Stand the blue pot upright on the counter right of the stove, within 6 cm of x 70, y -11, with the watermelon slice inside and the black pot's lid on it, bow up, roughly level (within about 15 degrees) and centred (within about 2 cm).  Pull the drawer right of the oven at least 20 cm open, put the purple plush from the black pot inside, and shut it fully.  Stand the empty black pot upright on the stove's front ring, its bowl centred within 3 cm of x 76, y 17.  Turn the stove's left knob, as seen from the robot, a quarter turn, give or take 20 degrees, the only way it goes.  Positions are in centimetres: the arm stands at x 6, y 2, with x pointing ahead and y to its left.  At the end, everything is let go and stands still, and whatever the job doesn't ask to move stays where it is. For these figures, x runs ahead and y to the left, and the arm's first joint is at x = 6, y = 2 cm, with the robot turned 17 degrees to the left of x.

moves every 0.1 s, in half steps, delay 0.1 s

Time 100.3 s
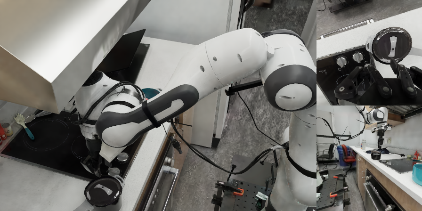C541 R457714410500600497441497419045e570609403

R504518462507514499500
R508516491509508498500
R511514507507506496500
R512512511507504496500
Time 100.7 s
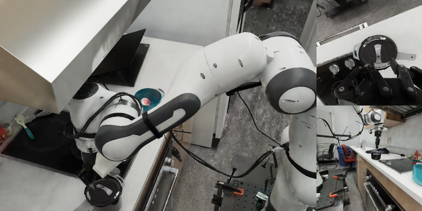C541 R456715404499600497438497422045e569609402

R512510511509502498500
R512508511507502499500
R511508507506502498500
R510506502
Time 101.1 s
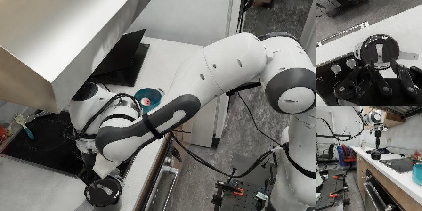C541 R456716405500600499437499422045e569609402

R508504501
R506502500
hold
hold
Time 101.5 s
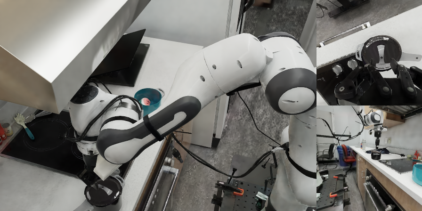C541 R457717406501600500436501423045e569609402

hold
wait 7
R502510496486490499500
R505522493472478495500
R505532493471478493500
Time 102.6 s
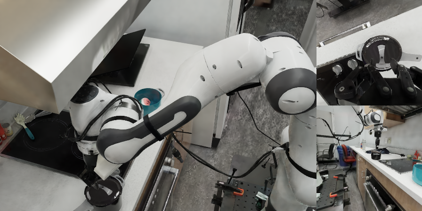C541 R457717405501600499438499421045e569609402

R502538496474482494500
R499540496482488494500
R498538491486494496500
R495526491489496496500
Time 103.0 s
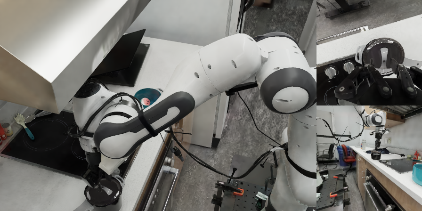C541 R458721406503599490444493417045e567610403

R492518491490498498500
R491510492492498499500
R489508493492498499500
R489508493492498499500
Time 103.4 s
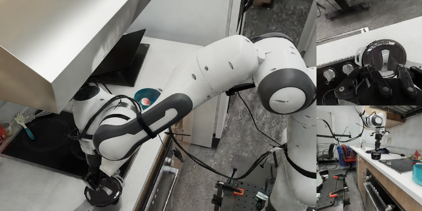C541 R459723406504599489445494417045e566610403

R489508493492498499500
R490506495493500501500
R489504496
R490502498
